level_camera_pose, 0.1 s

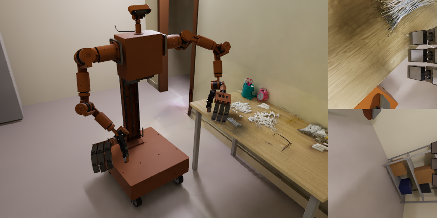R -259 970 1148, 46 80 -39, 71 -6 70, 114, tips -129 -30 147, -226 -162 111, -205 -196 107, -176 -221 95. L 369 951 1698, -24 94 22, 52 32 -79, 69, tips -134 55 132, -162 132 128, -138 160 122, -111 184 113. Base. Camera 987, 0 47 88, 100 0 0
R435743537546580461571494570114t500500500i500500500m500500500r500500500 L592738674476594522552532421069t500500500i500500500m500500500r500500500 B500500500

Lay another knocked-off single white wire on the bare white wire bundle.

Ri501500501 L592738675475594522553532421068i501500500
